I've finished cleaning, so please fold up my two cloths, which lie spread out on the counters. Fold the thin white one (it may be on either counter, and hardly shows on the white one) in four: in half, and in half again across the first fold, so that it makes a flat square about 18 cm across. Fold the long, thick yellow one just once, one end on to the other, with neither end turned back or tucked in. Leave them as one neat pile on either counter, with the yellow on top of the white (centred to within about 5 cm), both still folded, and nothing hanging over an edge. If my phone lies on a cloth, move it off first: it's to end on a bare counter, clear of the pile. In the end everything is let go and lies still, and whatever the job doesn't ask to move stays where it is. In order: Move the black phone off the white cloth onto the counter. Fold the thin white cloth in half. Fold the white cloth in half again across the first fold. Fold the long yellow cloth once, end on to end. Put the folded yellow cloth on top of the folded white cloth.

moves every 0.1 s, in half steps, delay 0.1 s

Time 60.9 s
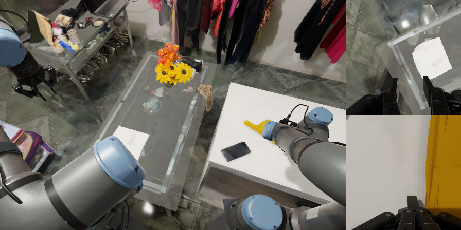C556 R641728351500600500567500574000 L387630364500600500565500576036

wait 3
R502502499
R502504499
R502506499
R500508500
R500508500
R502508499
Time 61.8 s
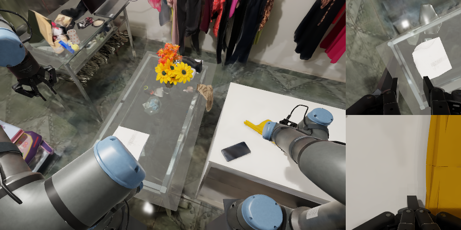C556 R641729351500600501567499574000 L387630364500600500565500576036

R502506499
R502506499
R500506500
R499508498
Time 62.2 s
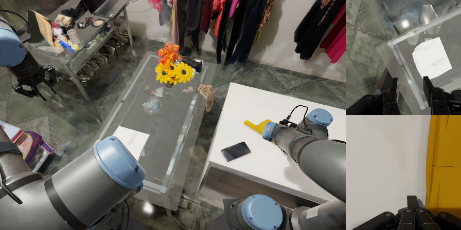C556 R642730351500600501567499574000 L387630364500600500565500576036

R501506498
R501506498
R502506499
R501508502
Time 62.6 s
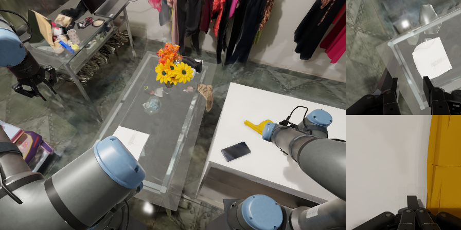C556 R642731351500600501567499574000 L387630364500600500565500576036

R500508500
R502506499
R501506498
R502506499
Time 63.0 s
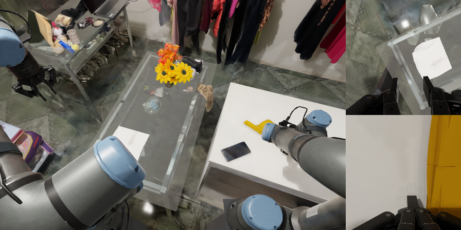C556 R642732351500600500567500574000 L387630364500600500565500576036

R500506500
R500506500
R502506499
R502508499
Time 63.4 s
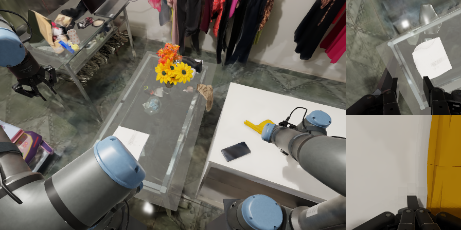C556 R642732351500600501567499574000 L387630364500600500565500576036

R502508499
R500508500
R501506498
R501506498
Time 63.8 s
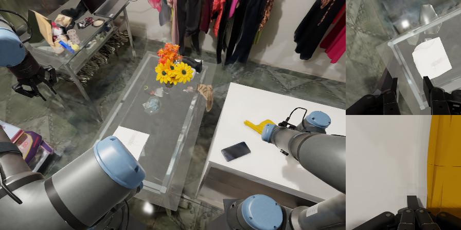C556 R642734351500600501567499574000 L387630364500600500565500576036

R501506498
R501506502
R502506501
R502506501
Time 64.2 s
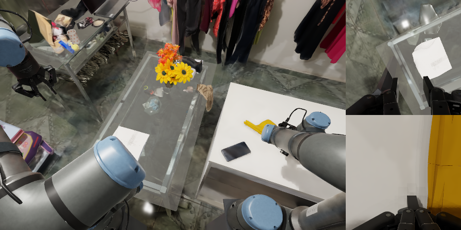C556 R643734351500600500567500574000 L387630364500600500565500576036

R505504503
R503504503
R503504503
R504502505
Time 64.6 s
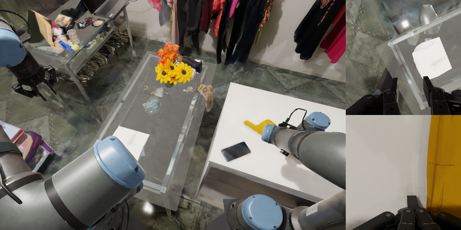C556 R643735351500600500567500574000 L387630364500600500565500576036

R504500505
R505500505
R503500503
R505500505
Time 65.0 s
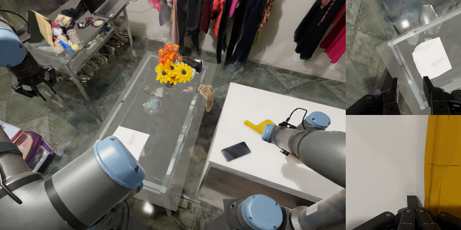C556 R644735352500600500567500574000 L387630364500600500565500576036

R504498507
R504500505
R503500503
R503500503
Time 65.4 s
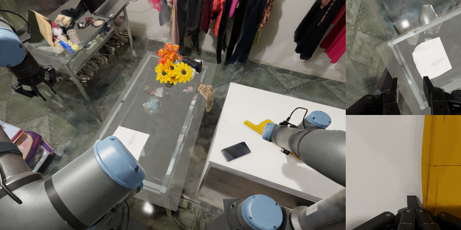C556 R644735353500600500567500574000 L387630364500600500565500576036

R504498505
R504496505
R503496503
R503496503
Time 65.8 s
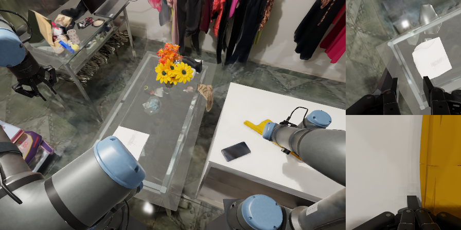C556 R645735353500600500567500574000 L387630364500600500565500576036

R503496503
R504496505
R504496505
R504496505
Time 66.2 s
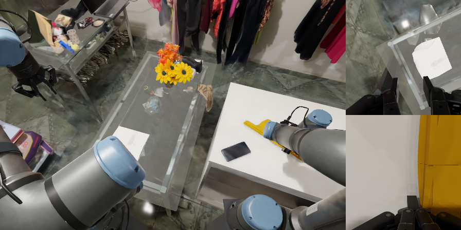C556 R645734354500600500567500574000 L387630364500600500565500576036

R503496503
R503496503
R504496505
R504494505
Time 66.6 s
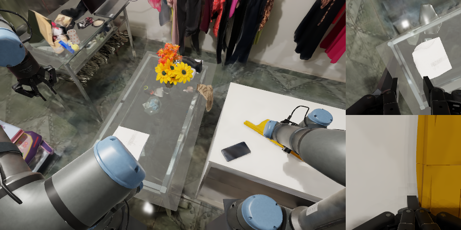C556 R646733354500600500567500574000 L387630364500600500565500576036

R504496505
R503496503
R504496505
R503496503
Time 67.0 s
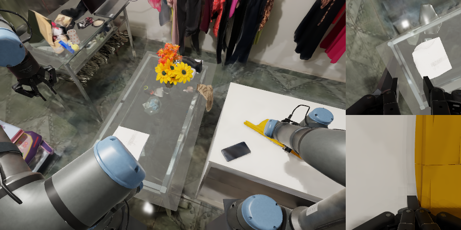C556 R646733355500600500567500574000 L387630364500600500565500576036

R504496505
R505496505
R505496505
R503498503
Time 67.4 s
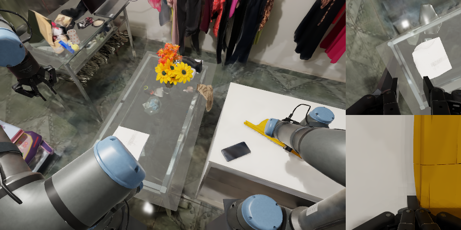C556 R647732355500600501567500574000 L387630364500600500565500576036

R503498503
R504498505
R504498505
R504498505
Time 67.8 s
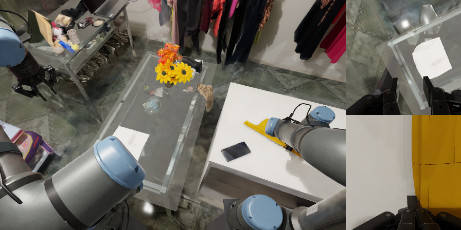C556 R648732356500600501567500574000 L387630364500600500565500576036

R503498503
R504498505
R503498503
R504498505
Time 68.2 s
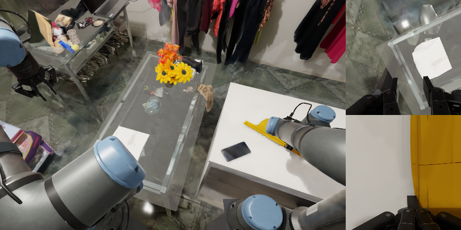C556 R648731357500600501567500574000 L387630364500600500565500576036

R503498503
R504498505
R504498505
R504500505
